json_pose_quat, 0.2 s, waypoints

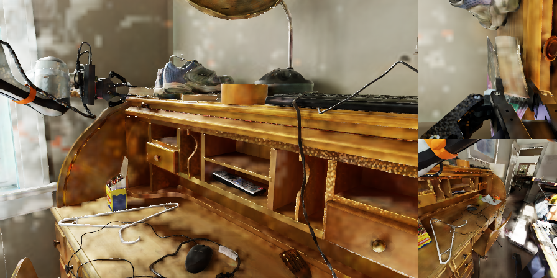R 901 242 444, 90 -43 -6, -5 3 -100, 26. Camera 232 -658 461, 77 61 -18, 62 -79 1
{"arm": {"position": [0.901, 0.242, 0.444], "rotation": [0.366, -0.387, 0.617, -0.579], "gripper": 0.026}}

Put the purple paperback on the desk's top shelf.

{"arm": {"position": [0.900, 0.241, 0.445], "rotation": [0.363, -0.387, 0.617, -0.582], "gripper": 0.000}}
